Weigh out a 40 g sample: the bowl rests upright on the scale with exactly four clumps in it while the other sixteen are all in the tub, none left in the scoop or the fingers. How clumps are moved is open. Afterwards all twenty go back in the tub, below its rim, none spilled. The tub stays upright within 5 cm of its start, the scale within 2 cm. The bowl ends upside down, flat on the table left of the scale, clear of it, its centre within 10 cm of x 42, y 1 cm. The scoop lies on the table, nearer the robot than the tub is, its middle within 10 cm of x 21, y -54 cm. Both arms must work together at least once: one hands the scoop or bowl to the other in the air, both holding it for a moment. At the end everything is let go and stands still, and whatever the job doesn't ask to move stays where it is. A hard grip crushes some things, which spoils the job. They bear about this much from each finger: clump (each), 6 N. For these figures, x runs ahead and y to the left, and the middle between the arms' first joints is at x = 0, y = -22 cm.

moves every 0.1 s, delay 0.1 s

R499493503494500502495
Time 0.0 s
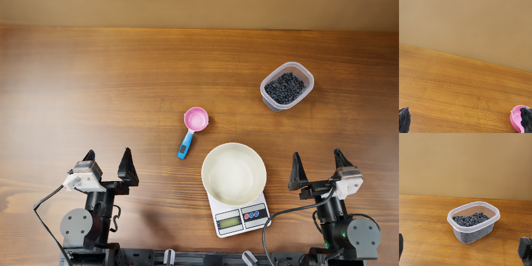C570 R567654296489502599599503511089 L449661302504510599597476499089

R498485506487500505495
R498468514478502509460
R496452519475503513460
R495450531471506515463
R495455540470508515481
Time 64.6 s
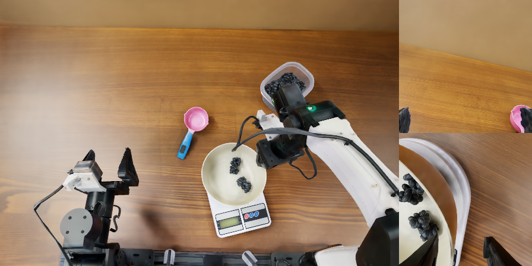C570 R544683298479597491591523534034 L449661302503510599597476499089

R493512494
R495505495
R495500497499500500466
R495499498499500500466
R495500498500500500489
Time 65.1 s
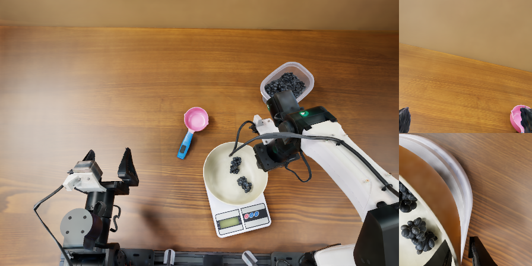C570 R543687297479597490591524534008 L449661302503510599597476499089

R497500498
R497500498
R497500499
R498492499
R499485499
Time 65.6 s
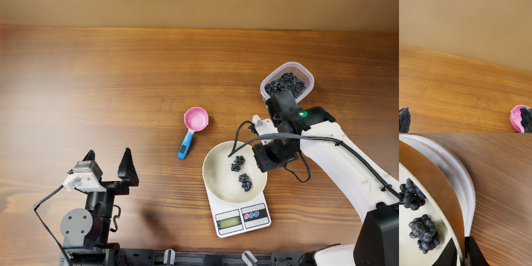C570 R541687296478597490591524534004 L449661302503510599597476499089

R501477502
R500469507
R498471512506500501497
R497477513506500502497
R498483510506500501497
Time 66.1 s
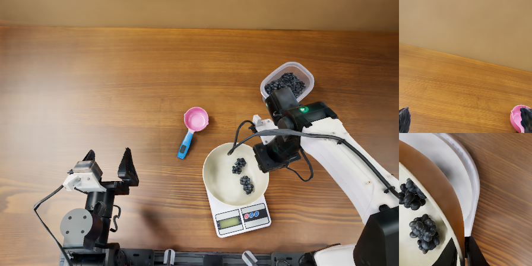C570 R542683294480597485591524533004 L449661302503510599597476499089

R499484509506500501497
R499485509506500501497
R499485509506500502497
R499487507505500502497
R499491504503500501497
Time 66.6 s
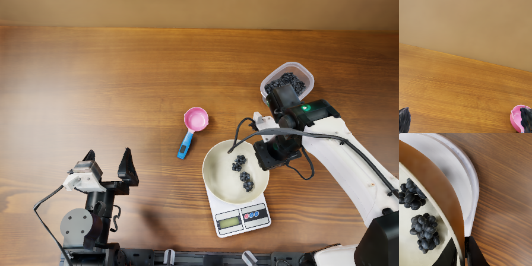C570 R542680296479597488591524533004 L449661302503510599597476499089

R500496502
hold
hold
hold
R506492510503501500497
R510484520505501499497
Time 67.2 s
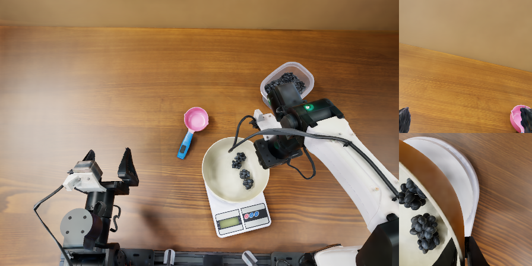C570 R542678297479597490591523534004 L449661302503510599597476499089

R518473536510500499497
R525468548513499498497
R531472556516498496497
R533480559517497495497
R535488560518497494497
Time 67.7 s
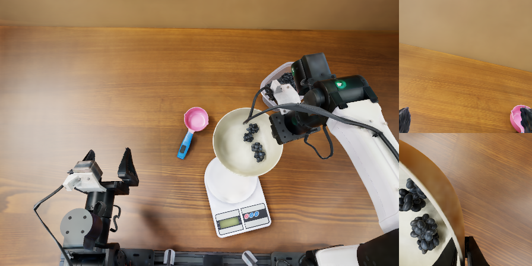C570 R549664313480598509592516535004 L449661302503510599597476499089

R536490562520497494497
R536492563521497494497
R537494563522498493497
R537497563523498493497
R538499562523498493497
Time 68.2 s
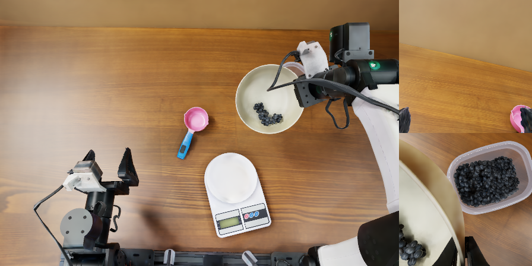C570 R564655339486589543593497537004 L449661302503510599597476499089

R539502561524498493497
R539507559525499493497
R535516552523499494497
R531528545520498495497
R524536533519498496497 L506498500495503497500
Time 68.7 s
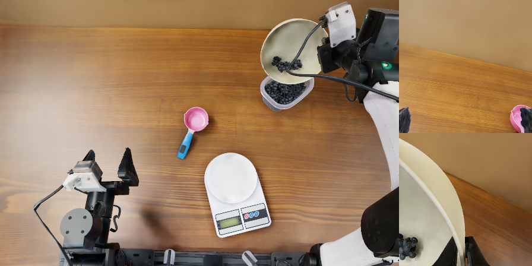C570 R582646370496555583591467526004 L449661302503510599597476499089

R519539523518497496497 L512496500490507494500
R510539505515498497497 L522489501482512487500
R505538493514498497497 L532481502478517482500
R501535481513498498497 L538477504475519478500
R500533476513499498497 L541476505474519475500
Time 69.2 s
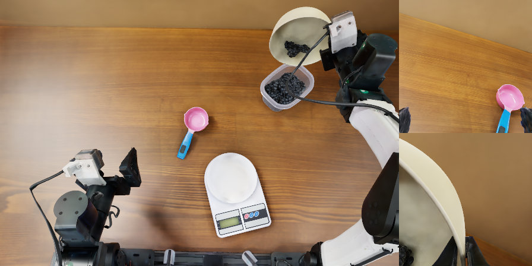C570 R586649374498521598587452512004 L455661301518539590593463497089

R500530473513499498497 L541475506473518473500
R500527473513500498497 L541475507472516471500
R500529475511500498497 L540474510472514470500
R501534477509500499497 L538474512472512470500
R502535485 L536473515471509469500
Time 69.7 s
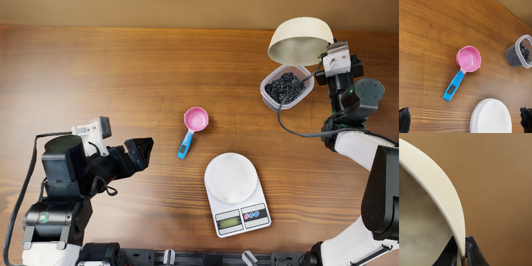C570 R585648366497491600584446498004 L468656303545563563579439505089

R504533492496501500497 L534474516470508469500
R505519495494501501497 L532473519470506469500
R505507495496501501497 L530473522470504469500
R494498488496500498497 L528475526470502469500
R484485480499498495497 L526477528469500469500
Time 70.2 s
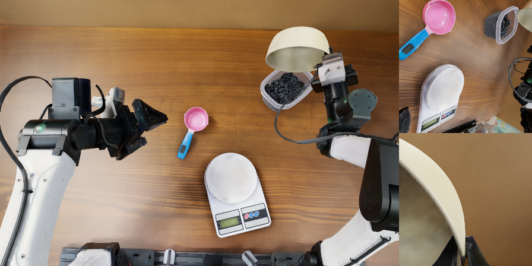C570 R584653364497493600584446499004 L479651310570566527556425535089

R463481466502495490497 L523480531468498469500
R445488457502492485497 L521482533467497469500
R432499452499491482497 L518485536466496470500
R435502451499493481497 L516487539466494470500
R440499451500494480497 L516491540465493473500
